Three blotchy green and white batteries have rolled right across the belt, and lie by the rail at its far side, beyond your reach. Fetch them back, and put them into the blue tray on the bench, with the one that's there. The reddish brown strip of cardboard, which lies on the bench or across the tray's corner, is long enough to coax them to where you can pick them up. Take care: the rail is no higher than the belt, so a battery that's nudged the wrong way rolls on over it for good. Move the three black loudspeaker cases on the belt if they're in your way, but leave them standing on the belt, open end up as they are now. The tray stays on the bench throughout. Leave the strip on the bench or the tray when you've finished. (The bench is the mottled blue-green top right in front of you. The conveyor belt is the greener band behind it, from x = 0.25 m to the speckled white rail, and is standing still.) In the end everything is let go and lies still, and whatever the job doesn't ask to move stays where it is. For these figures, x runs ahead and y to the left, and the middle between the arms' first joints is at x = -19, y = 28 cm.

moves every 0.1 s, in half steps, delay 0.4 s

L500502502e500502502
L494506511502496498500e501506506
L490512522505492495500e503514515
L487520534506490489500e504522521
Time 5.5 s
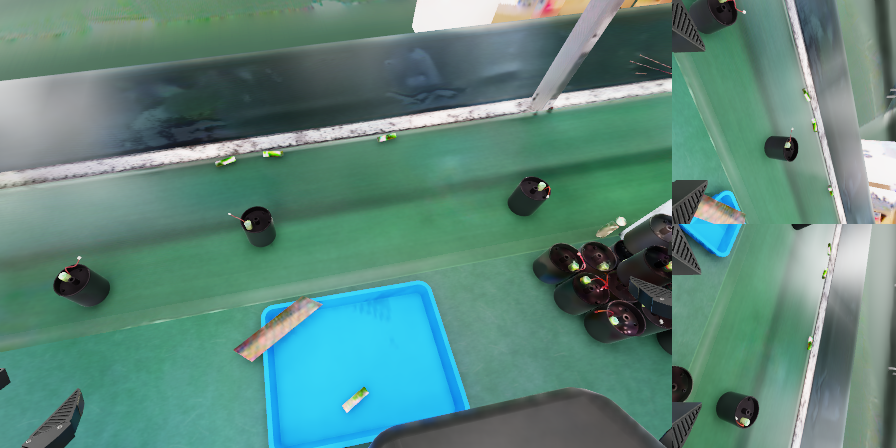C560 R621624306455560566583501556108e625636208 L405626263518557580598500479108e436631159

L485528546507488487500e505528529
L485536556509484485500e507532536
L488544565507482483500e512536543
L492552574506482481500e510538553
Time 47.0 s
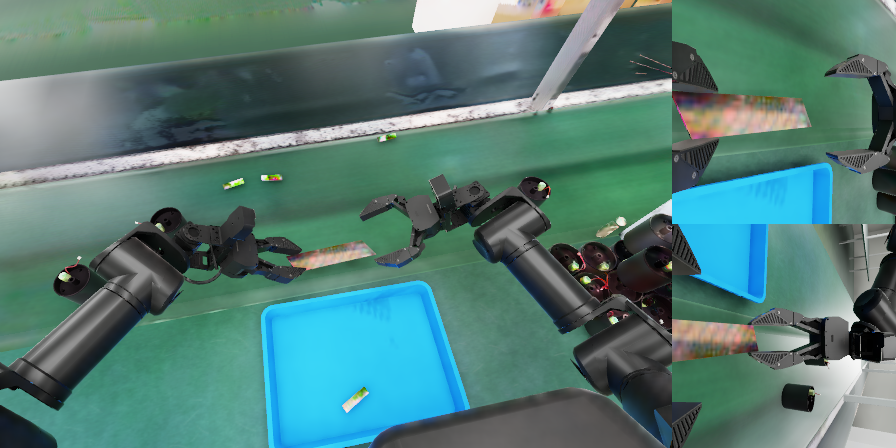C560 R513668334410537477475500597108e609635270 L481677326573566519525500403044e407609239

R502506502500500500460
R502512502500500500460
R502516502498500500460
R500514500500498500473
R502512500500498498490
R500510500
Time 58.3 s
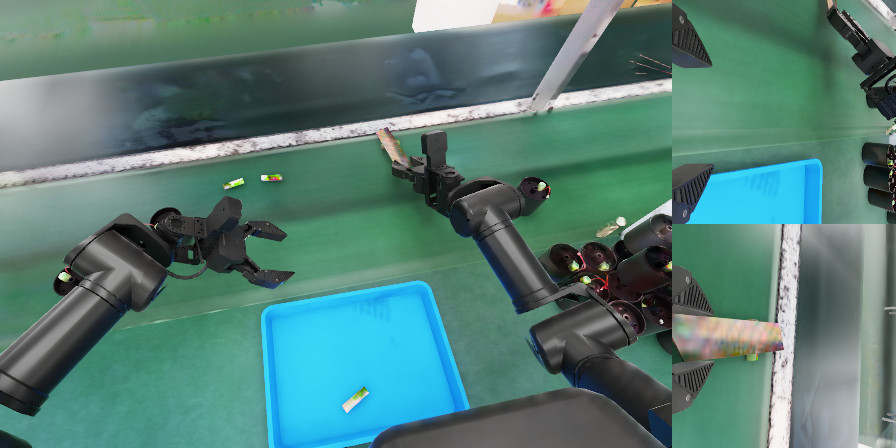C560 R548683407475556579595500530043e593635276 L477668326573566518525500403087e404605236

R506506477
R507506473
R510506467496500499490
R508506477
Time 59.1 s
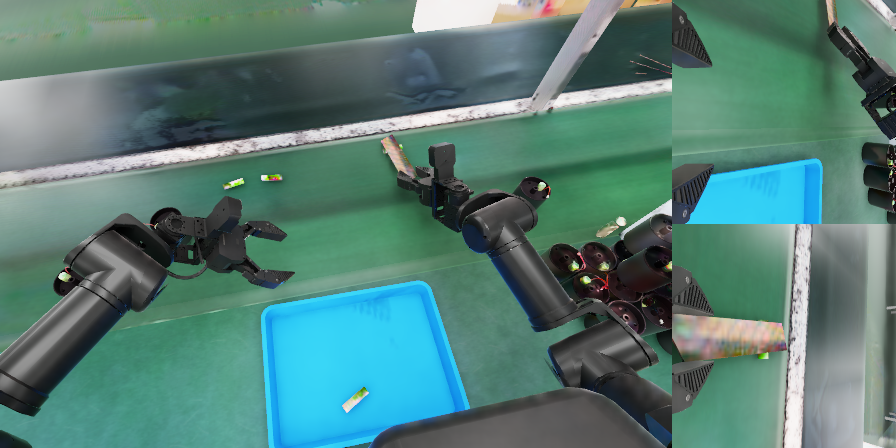C560 R551684398476557578595500530043e600638269 L477668326573566518525500403087e404605236

R508504477
R509504473496498499490
R512504470
R508504477
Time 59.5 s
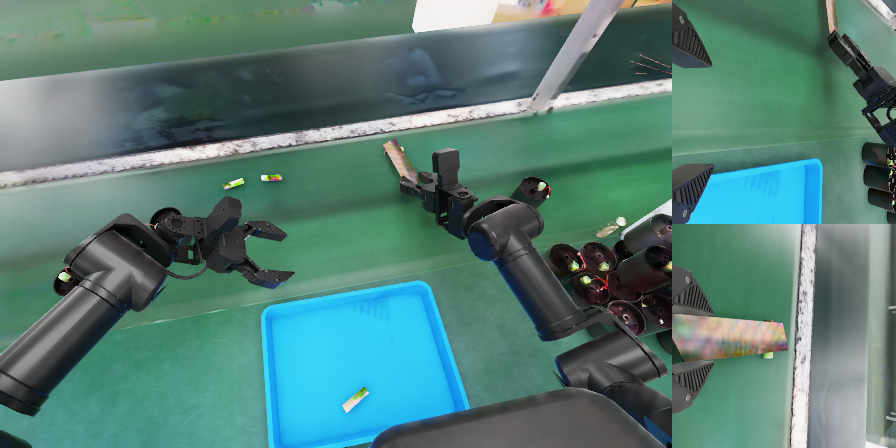C560 R553684393476557578595500530043e603640265 L477668326573566518525500403087e404605236

R508506477
R509504471
R510504467
R506504477
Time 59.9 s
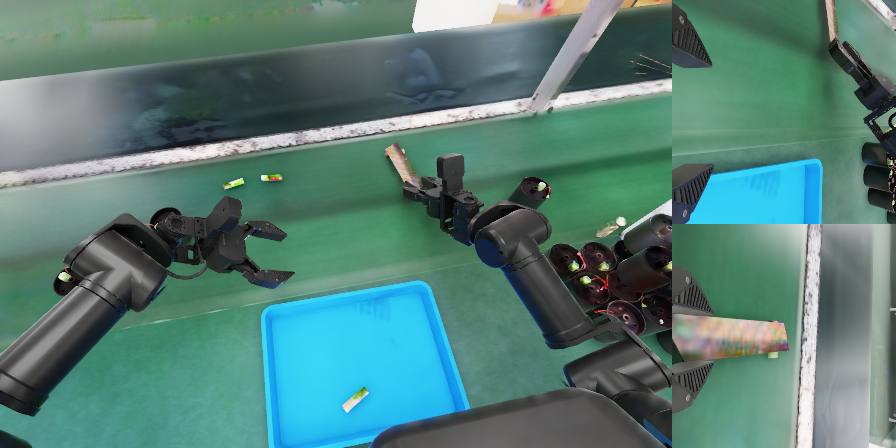C560 R554684389475558577595500530043e606640262 L477668326573566518525500403087e404605236

R506504481
R508504477496500497490
R509504475
R508502479
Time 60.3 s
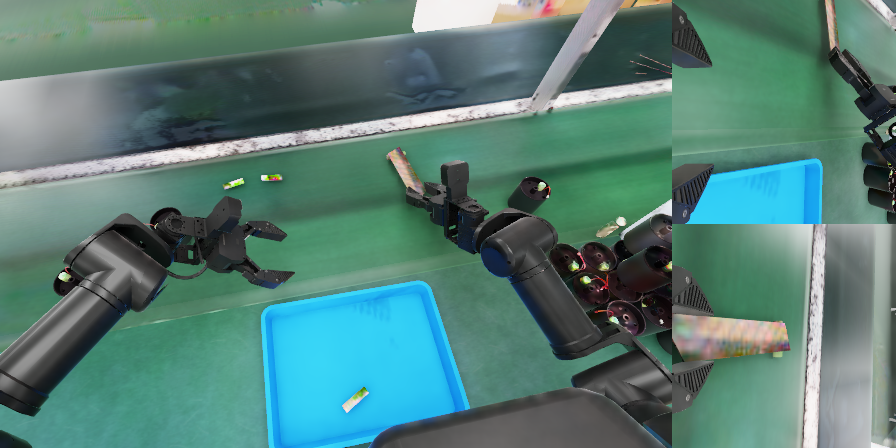C560 R556684384475558577595500530043e608641258 L477668326573566518525500403087e404605236

R505502483
R505492485
R505480487
R504472489
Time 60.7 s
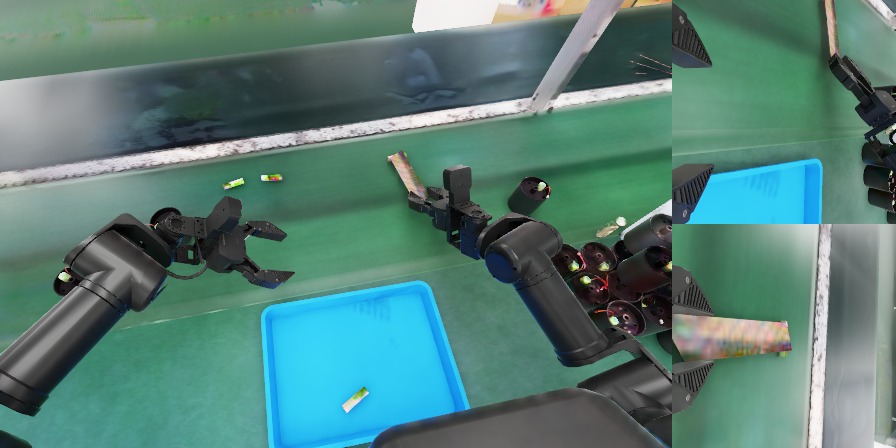C560 R557684381476559577595500530043e610642256 L477668326573566518525500403087e404605236

R504468489
R504470489
R501480492
R500492498
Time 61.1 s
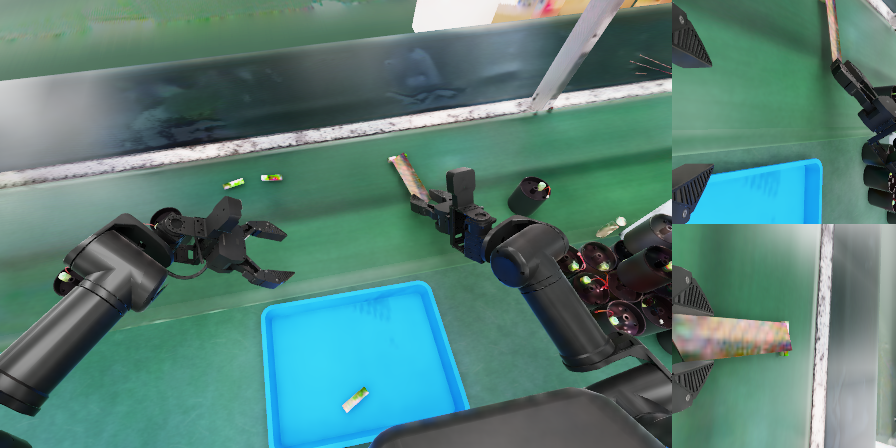C560 R558682378476560576595500530043e612642254 L477668326573566518525500403087e404605236

hold
hold
hold
R503500496e505500497
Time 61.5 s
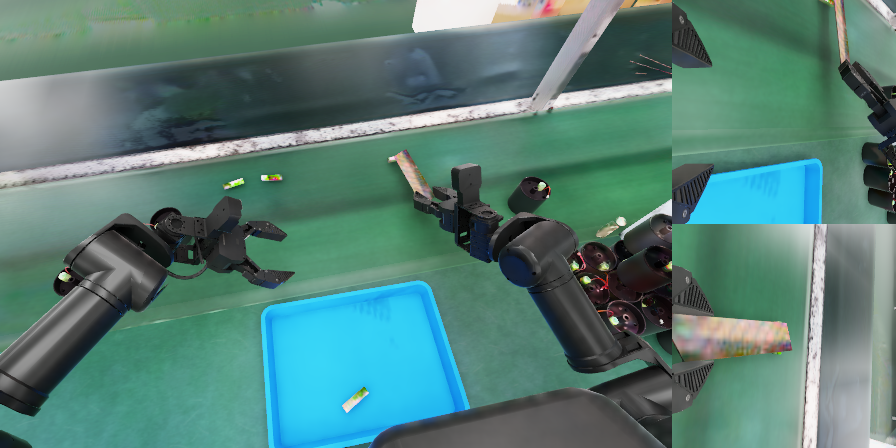C560 R559677376476560577595500530043e613642253 L477668326573566518525500403087e404605236

R507502493503502496490e510498490
R516506489509506494490e518498479
R521510477514508490490e528498469
R525516462514510488490e536494460
R524514450514512488490e541490455
R522516435516512489490e546486452
R521516419516512493490e551480446
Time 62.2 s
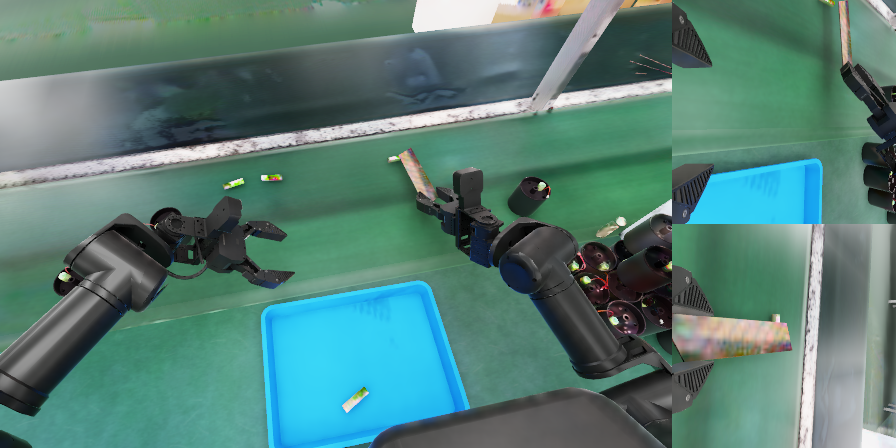C560 R561677376479557579596497527043e614641252 L477668326573566518525500403087e404605236

R521518398513514496490e553474443
R522516382510514500490e553468443
R525520368507514503490e553462445
R531522357503518507490e552456449
